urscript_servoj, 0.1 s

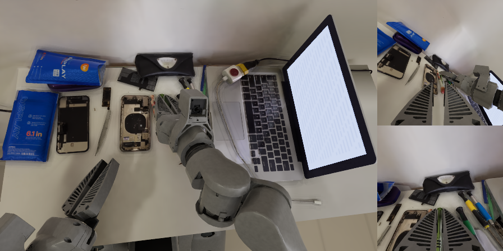R joints -75 -13 -23 -105 53 -46 -39, 643 -44 19, 75 20 -63, 6 -97 -23, 11. L joints 120 -10 -9 -139 -35 50 -13, 464 84 95, 84 -45 -31, -12 -71 70, 26. Camera 369 -2 609, 32 -16 -93, -10 -99 13
servoj([-1.3012, -0.2345, -0.4080, -1.8268, 0.9335, -0.8099, -0.6807]) # right
rq_move(231) # right
servoj([2.1025, -0.1816, -0.1547, -2.4211, -0.6102, 0.8710, -0.2316]) # left
rq_move(199) # left

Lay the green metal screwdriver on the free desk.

servoj([-1.3018, -0.2335, -0.4084, -1.8296, 0.9354, -0.8101, -0.6842]) # right
rq_move(255) # right
rq_move(197) # left
